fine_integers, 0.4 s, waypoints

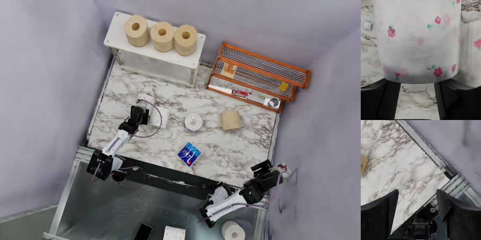R 161 -456 300, 50 -48 -72, -69 -72 0, 68. L 321 260 52, 64 3 -77, 2 -100 -2, 53. Camera 98 -43 1522, 17 4 -98, 25 -97 0
16059,-45624,30022,24929,-9982,9968,6752,32067,25952,5171,-29306,-115,-10614,5340

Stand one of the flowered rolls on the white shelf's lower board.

16050,-45625,30030,24931,-9972,9959,6774,37432,25531,6871,-29171,-86,-11480,5340
